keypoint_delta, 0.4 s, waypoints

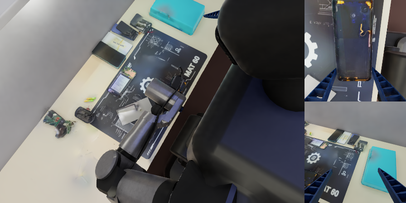R 222 599 576, -80 58 17, 18 -3 98, 101. L 75 834 234, 11 97 22, 90 -1 -43, 75. Camera 855, 0 96 28, 100 0 0

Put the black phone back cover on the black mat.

L499503499463501517537500482
